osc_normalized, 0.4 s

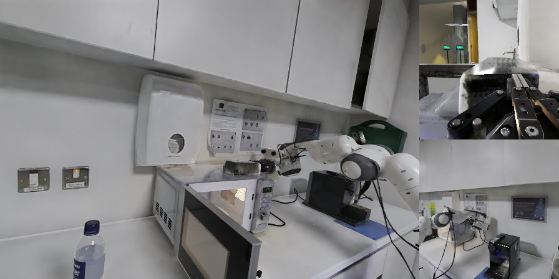R 672 258 291, -18 97 17, 98 19 -1, 0. Camera -103 966 483, 85 -51 -10, -50 -86 12

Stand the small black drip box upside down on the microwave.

[0.000, 0.001, 0.000, 0.000, 0.000, 0.000, 0.99]
